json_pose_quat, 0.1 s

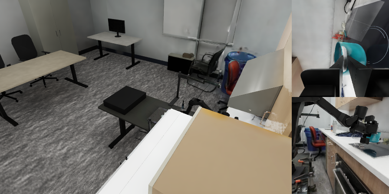R 530 150 317, 85 46 -24, -16 -21 -96, 6. Camera 915 -1301 1473, -64 54 -55, 64 77 0
{"arm": {"position": [0.530, 0.150, 0.317], "rotation": [0.510, -0.697, 0.368, -0.343], "gripper": 0.006}}

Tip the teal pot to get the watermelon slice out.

{"arm": {"position": [0.530, 0.150, 0.325], "rotation": [0.515, -0.694, 0.364, -0.348], "gripper": 0.000}}
